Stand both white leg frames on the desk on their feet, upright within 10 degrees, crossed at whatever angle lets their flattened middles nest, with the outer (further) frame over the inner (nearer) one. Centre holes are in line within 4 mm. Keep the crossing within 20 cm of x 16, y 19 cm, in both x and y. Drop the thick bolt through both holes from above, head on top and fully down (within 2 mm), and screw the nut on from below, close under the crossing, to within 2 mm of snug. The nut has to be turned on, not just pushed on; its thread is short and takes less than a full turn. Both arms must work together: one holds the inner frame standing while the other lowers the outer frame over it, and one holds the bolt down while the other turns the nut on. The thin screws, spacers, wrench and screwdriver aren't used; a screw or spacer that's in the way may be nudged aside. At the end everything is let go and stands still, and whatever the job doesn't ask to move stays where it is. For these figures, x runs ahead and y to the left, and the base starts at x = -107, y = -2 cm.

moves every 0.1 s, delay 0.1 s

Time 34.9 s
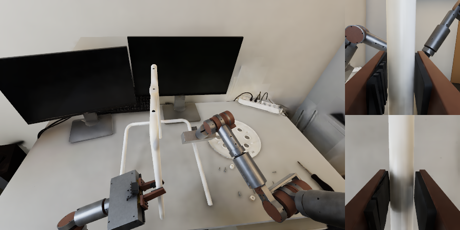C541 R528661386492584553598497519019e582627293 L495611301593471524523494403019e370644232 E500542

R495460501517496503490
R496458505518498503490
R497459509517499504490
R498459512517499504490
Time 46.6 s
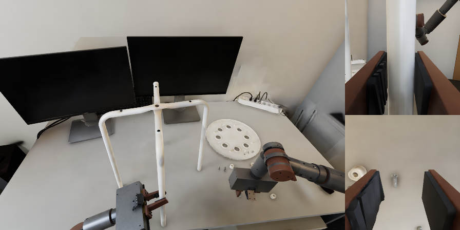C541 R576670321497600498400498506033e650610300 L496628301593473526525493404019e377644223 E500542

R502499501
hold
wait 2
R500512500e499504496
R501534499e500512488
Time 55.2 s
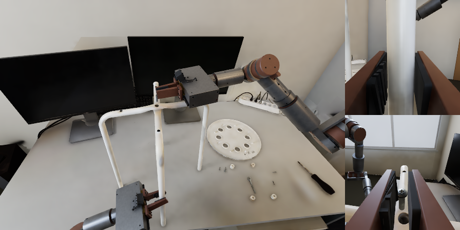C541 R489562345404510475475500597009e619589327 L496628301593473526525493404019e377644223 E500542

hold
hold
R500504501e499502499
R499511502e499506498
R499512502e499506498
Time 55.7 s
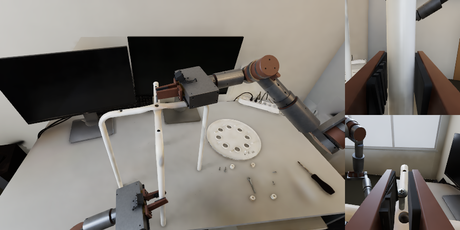C541 R489563345404509475475500597009e619589326 L496628301593473526525493404019e377644223 E500542

R500506501e499503499
hold
hold
hold
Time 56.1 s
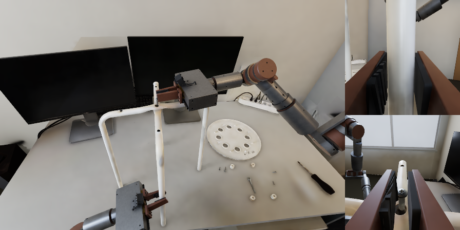C541 R489566346404509475475500597009e619591326 L496628301593473526525493404019e377644223 E500542

hold
R499501500
R499502500
R499502499
R499502500
R499503500
R500503500
R500503500
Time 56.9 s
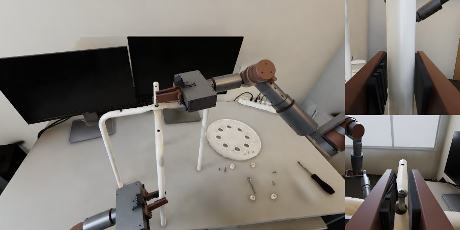C541 R489566346404509475475500597009e619591325 L496628301593473526526493404019e377644223 E500542

R500503500
R500502500
hold
hold
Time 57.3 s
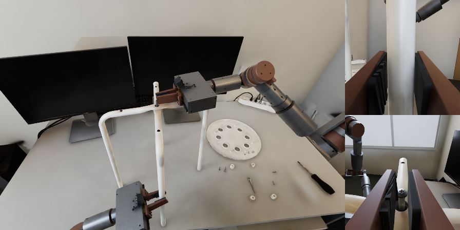C541 R489567345404509475475500597009e619592325 L496628301593473526526493404019e377644223 E500542

hold
hold
R500500500500500500514
R500500501500500500507
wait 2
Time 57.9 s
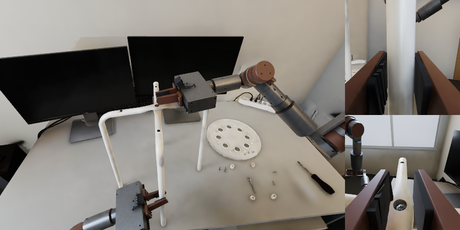C541 R489568346404509475475500597017e619592325 L496628301593473526526493404019e377644223 E500542

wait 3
R500496500
R500492500
R500484500500500500508
R500476500500500500508
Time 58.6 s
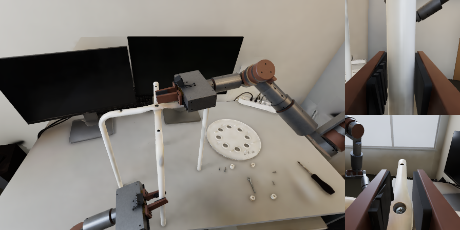C541 R489566346404509475475500597019e618591326 L496628301593473526526493404019e377644223 E500542

R500484500
R500496500
hold
hold
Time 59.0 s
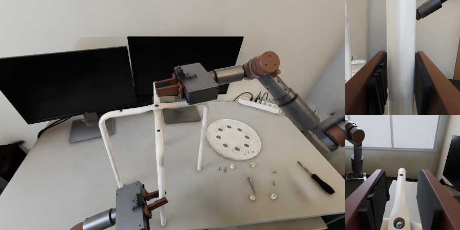C541 R489560346403509476475500597024e619586327 L496628301593473526526493404019e377644223 E500542

R504499503504500498500e504493502
R516498512515502493500e514476506
R532493525528504487500e528455509
R549484538537507482500e538437507
R563474546539509479500e544430500
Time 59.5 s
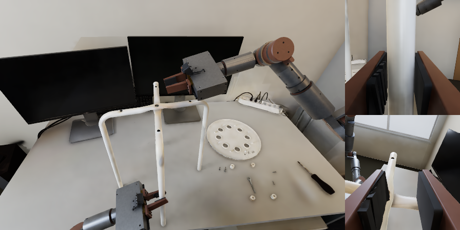C541 R498559353406529485477475594024e626574329 L496628301593473526526493404019e377644223 E500542

R573463548538510479500e544431491
R577457545535511481500e543438484
R564460533526509486500e534455482
R541473519515506492500e520473487
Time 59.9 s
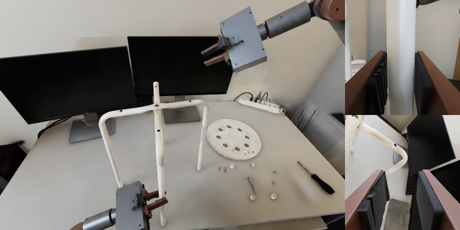C541 R528545373419554521476436573024e643549326 L496628301593473526525493404019e377644223 E500542

R517488507506503497500e508489494
R503498501
hold
hold
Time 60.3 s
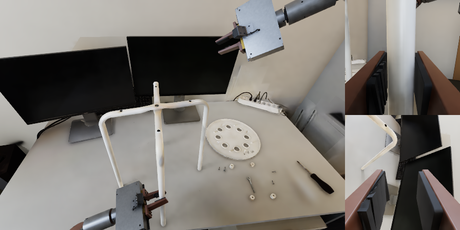C541 R535540376423556530475430567024e648544324 L496628301593473526526493404019e377644223 E500542

hold
R501520504499500496500e498505502
R504575511498498485500e493519505
R512640512498494472500e489536508
R525689498496488462500e486550507
R518614492496492477500e491532503
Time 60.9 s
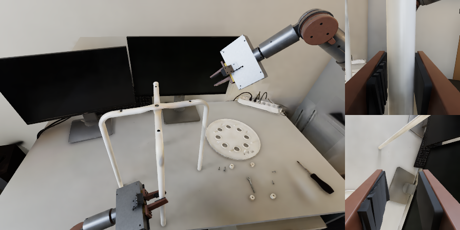C541 R540583380442577525451442565024e645553325 L496628301593473526526493404019e377644223 E500542

R527619475495487475500e490536501
R549663456494477464500e488551498
R533606465494486478500e492535497
R532584461494486481500e494530495
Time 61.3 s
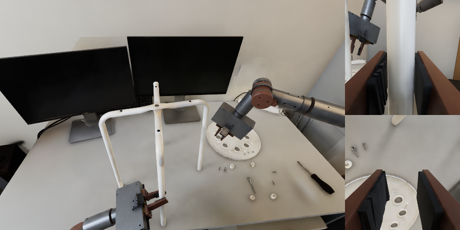C541 R555640368476597509419475553024e640571325 L496628301593473526525493404019e377644223 E500542

R543593452494479477500e492535494
R533570457494484483500e495528494
R513526482498494494500e498511497
R501505497
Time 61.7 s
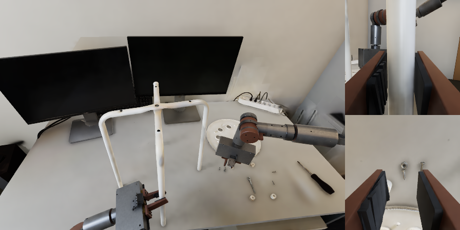C541 R569669353500600500406500534024e638582324 L496628301593473526525493404019e377644223 E500542

hold
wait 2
R500505500500500500495
R500509501500500500495
R499510500
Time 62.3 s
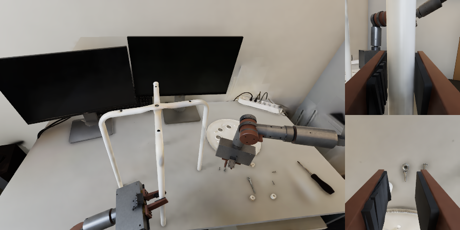C541 R569671353500600500406500534021e638582323 L496628301593473526525493404019e377644223 E500542

R499509500
R500508500
R500507501
R500506501
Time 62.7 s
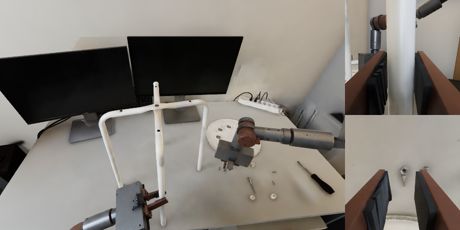C541 R568674354500600500406500534020e637584323 L496628301593473526525493404019e377644223 E500542

R500505500
R499505500
R499505500
R500505500
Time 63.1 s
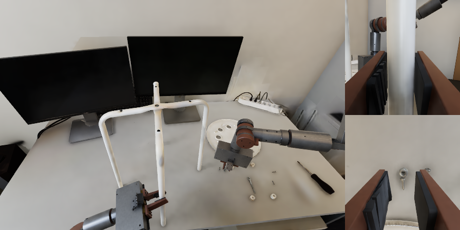C541 R568677354500600500406500534020e636586323 L496628301593473526525493404019e377644223 E500542

R500505500
R499504500
R500503500
R500503500
